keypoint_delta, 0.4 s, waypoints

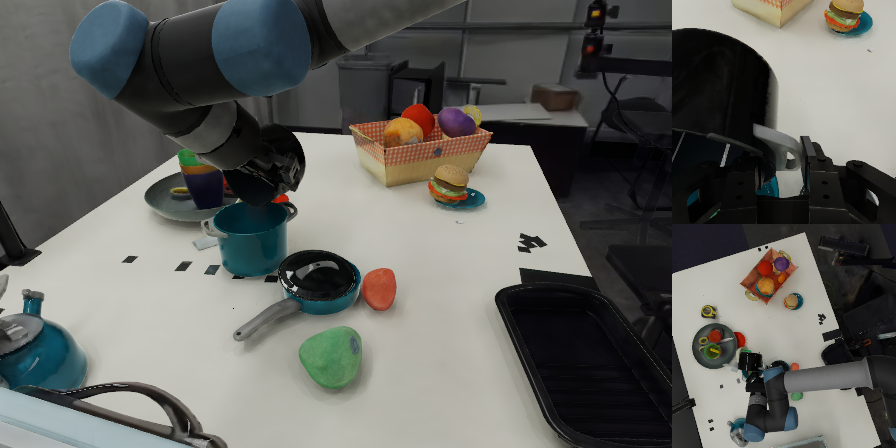R -80 247 575, 39 69 61, 84 -1 -54, 24. Camera 403, -1 49 87, 100 1 0

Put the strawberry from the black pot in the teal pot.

R532462545487545438447546464
